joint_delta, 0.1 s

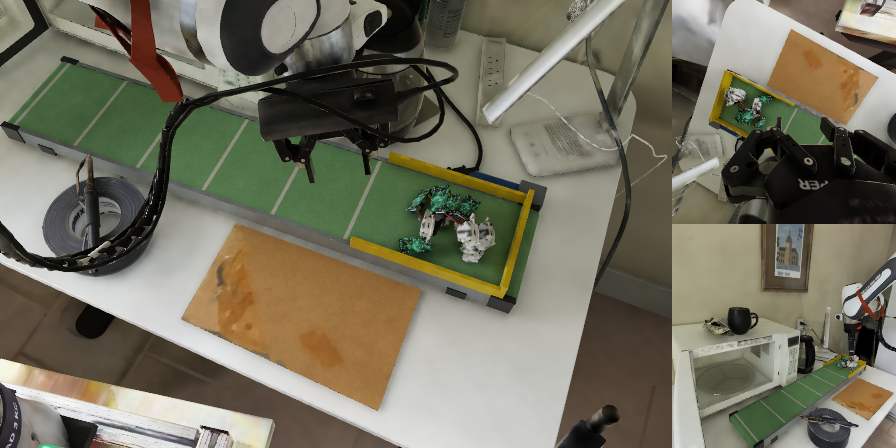R joints -14 0 -21 -136 -18 136 -39, 392 -313 211, -11 -19 -98, -29 94 -15, 66. Camera -52 -413 818, 51 12 -85, 23 -97 0

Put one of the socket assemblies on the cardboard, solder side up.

R481549484535497539460499
